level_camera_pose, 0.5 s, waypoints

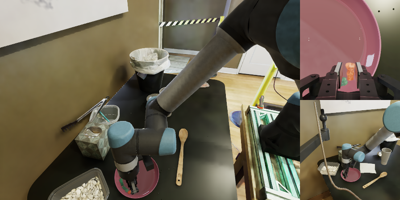R -85 604 245, 3 99 -9, 37 -10 -92, 20. Camera 637, -2 60 80, 100 3 0
R479651311503599491537490408020

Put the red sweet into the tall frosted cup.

R479653311504599490539489409019
